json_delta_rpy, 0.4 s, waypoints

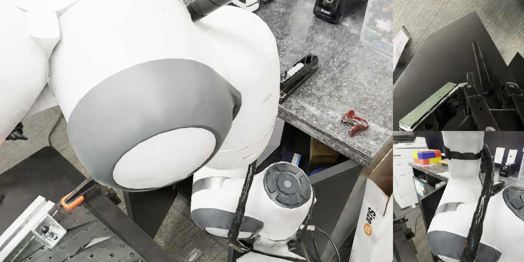R 511 -152 234, 16 14 -98, -68 73 0, 30. Camera 122 -360 1052, 48 48 -73, 71 -70 0

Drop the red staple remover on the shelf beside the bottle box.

{"arm": {"position": {"x": -9.0, "y": -7.9, "z": 80.6}, "rotation": {"roll": -1.3, "pitch": 2.4, "yaw": -9.6}, "grip": 0.33}}
